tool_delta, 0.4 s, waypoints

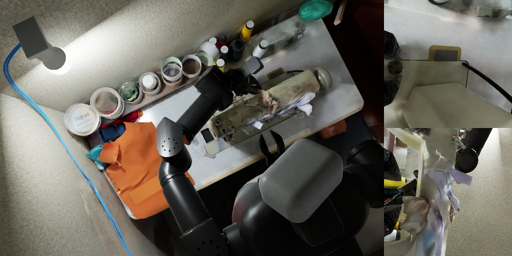R 288 1161 75, -45 -41 80, 89 -11 44, 33. L 273 1232 282, 66 74 12, 40 -22 -89, 19. Camera 1269, 0 100 8, 100 0 0

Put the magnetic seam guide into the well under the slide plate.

R500499499500500499501 L502505496498502500494
